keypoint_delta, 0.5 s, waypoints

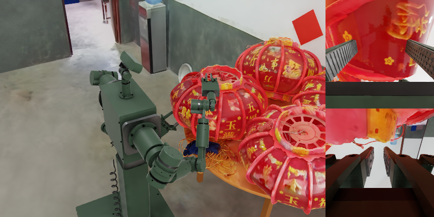R 273 856 1596, 7 4 100, -100 3 7, 19. L 100 1172 1630, 76 -64 12, -64 -77 -6, 85. Base. Head 0 34. Camera 1298, 0 56 83, 100 0 0

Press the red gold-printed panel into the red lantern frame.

R500500500504500500495500501 L504499505502503497497496494
